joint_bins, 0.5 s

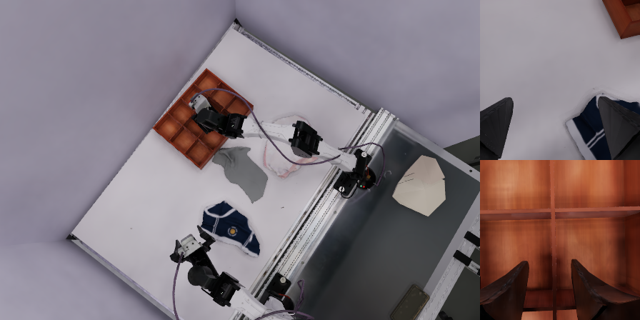R joints 20 149 134 -29 19 16, 624 -127 51, 75 -8 -66, -9 -100 1, 41. L joints 4 70 43 6 24 7, 386 270 188, 89 -33 -32, -34 -94 4, 84. Camera 263 128 1394, 10 -15 -98, -82 -57 0

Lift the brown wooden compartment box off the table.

127 136 135 129 127 127 122 128 128 128 128 128 128 255
